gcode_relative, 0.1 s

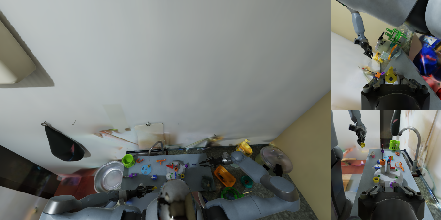R 361 -277 222, 5 86 -50, 100 -6 0, 20. L 213 132 188, 23 -95 -21, -48 7 -87, 30. Camera -41 38 1313, 70 -3 -72, -5 -100 -1

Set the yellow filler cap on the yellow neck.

T1 G91 G1 X0.0 Y0.0 Z0.0 A0.0 B0.0 C0.0 S19.9
T2 G91 G1 X1.8 Y-5.7 Z2.5 A0.8 B-2.7 C-3.1 S16.0
